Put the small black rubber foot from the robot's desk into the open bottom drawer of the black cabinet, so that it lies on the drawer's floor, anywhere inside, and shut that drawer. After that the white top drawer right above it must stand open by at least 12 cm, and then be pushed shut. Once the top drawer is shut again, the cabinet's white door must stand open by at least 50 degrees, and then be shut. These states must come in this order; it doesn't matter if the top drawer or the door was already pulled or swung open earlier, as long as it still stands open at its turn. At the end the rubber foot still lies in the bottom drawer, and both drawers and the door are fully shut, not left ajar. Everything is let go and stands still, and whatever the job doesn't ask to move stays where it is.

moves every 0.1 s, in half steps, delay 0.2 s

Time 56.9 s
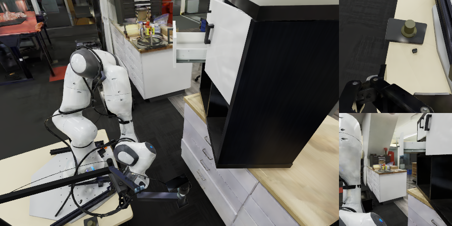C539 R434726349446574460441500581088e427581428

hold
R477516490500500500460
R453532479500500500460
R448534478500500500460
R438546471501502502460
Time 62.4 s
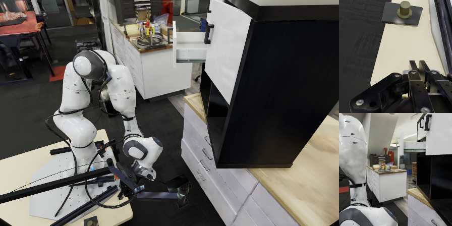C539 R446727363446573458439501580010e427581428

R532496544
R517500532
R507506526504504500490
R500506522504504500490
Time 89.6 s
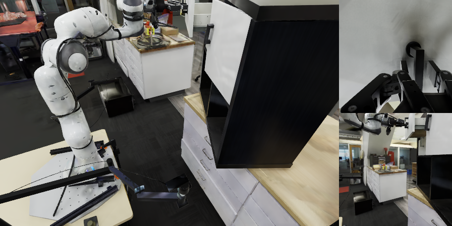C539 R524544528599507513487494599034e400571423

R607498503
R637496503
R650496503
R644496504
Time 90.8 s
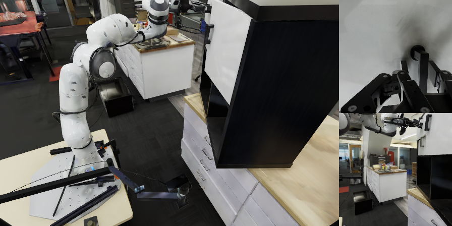C539 R557545527599509511490494599034e423581435

R529490512500492496500
R522490511500492496500
R515490512500492496500
R512490510500494496500
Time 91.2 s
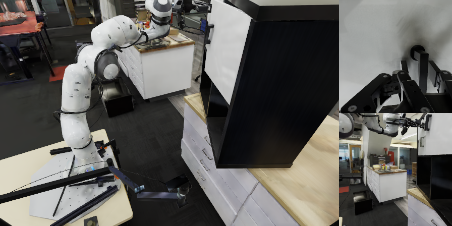C539 R560545527599509511490494599034e426583436

R509490509500494496500
R507490510500494496500
R507490510500494496500
R508492507499494498500
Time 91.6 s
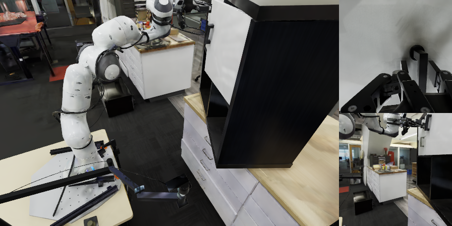C539 R560544527599508511489494599034e427584437

R506494503
R505496502
hold
hold
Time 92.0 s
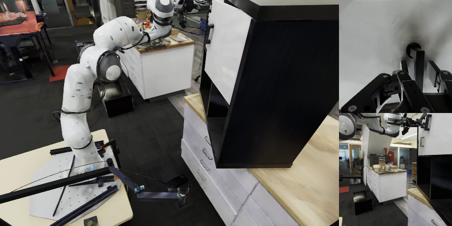C539 R561543529599508514487494599034e428584437

hold
hold
hold
R496500497500500500520
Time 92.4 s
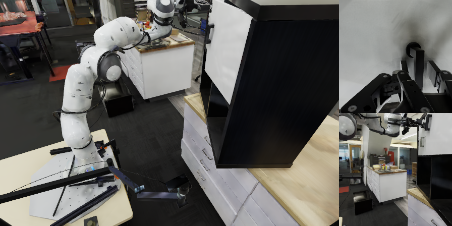C539 R561543529599508514487494599034e428584437

R494500497500502500520
R460502496500502500517
R429504494500502500506
R397506493
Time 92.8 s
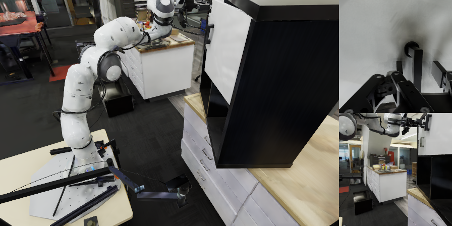C539 R561543529599507515486494599055e426583436

R369508491
R370514475502502508500
R383524457503504514500
R402544411504504525500
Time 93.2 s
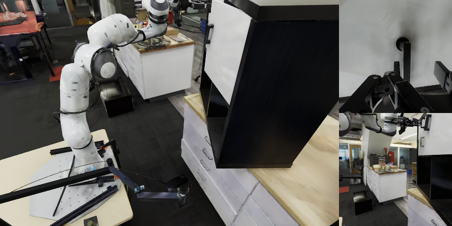C539 R550541532598507518483494598054e420579433

R416560377503502532500
R429570345500500531500
R436574330500500530500
R442582323499500528500
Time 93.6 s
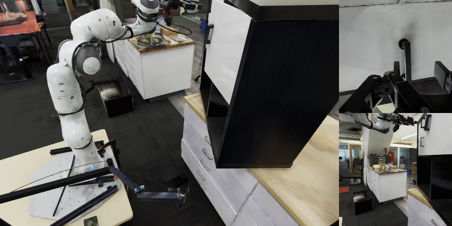C539 R540544519596520521481488598054e406573424

R445588326500500530500
R450592330500498530500
R454592334500498530500
R462594340501496533500
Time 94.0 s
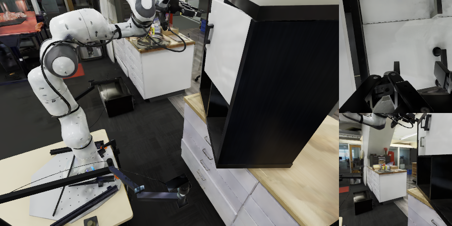C539 R538549499593530522481486597054e395570414

R466594348502494535500
R479586378503492537500
R490580404502492539500
R505568448501492533500
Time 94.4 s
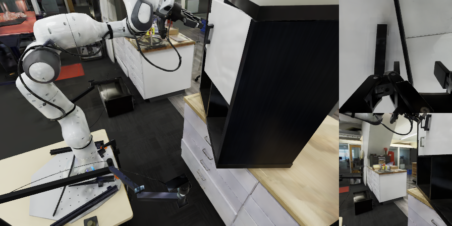C539 R539556476588541525481482597054e387569406

R516554483500494527500
R521542505499496521500
R528534515499498516500
R528530515500500513500
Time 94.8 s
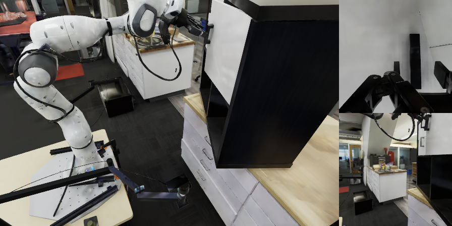C539 R542560469583549528480479596054e389570404

R523528510499500512500
R517526507499502512500
R509526504499502512500
R502524504499502512500
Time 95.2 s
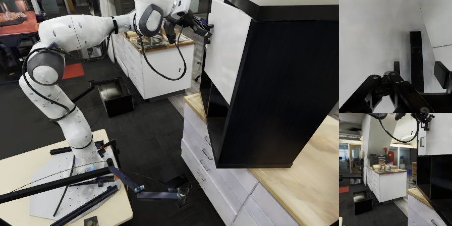C539 R547561471582549529479479596054e393569406

R494526501499500512500
R490526498499500512500
R487528498499500512500
R486528498499502512500
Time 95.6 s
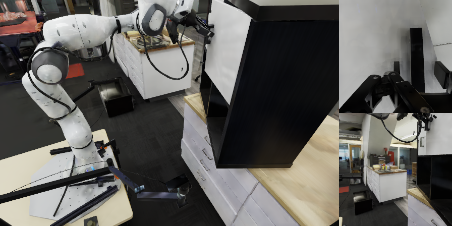C539 R549560471582549528479479596054e395569407

R486528498499502512500
R487524498501502511500
R489516497502502508500
R492508497
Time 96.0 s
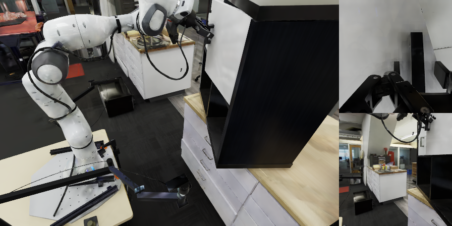C539 R549563471580552528480480596054e395569407

R492502497
R493500499
R495500498
R497500499
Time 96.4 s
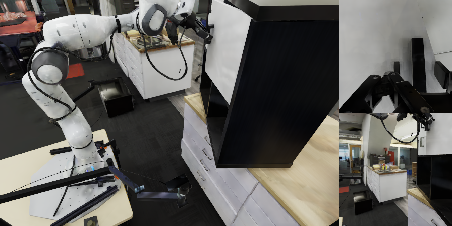C539 R548564471579554528481479596054e395569407

R497502499
hold
R498504501
R498504501
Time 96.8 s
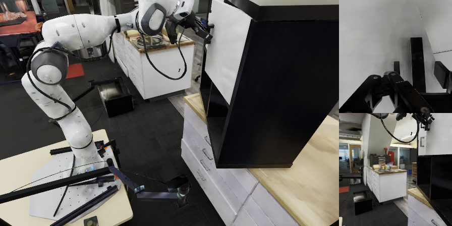C539 R548564471579554528481478596054e395569407

hold
hold
hold
hold
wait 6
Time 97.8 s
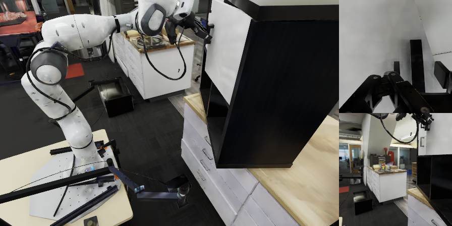C539 R547564471579554528481478596054e395569407

R504498498499500498460
R504498498499502498460
R504498498499502498460
R504498498499502498460
R490498494499496498470
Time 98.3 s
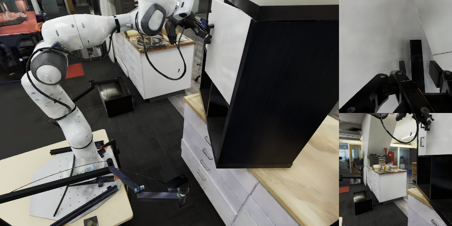C539 R547564471579554528481478596030e395569407

R477498494499490498480
R442500483499476498482
R408500471499462498482
R383502457500450500482
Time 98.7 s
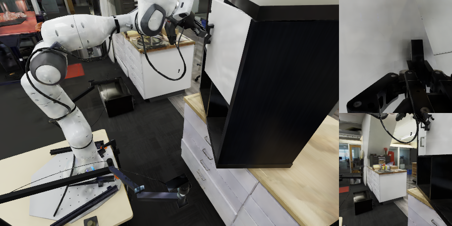C539 R545564470579554530478479595018e391570403

R370502446499444498490
R369502435499442498490
R372500427499442498490
R379500419499442498490
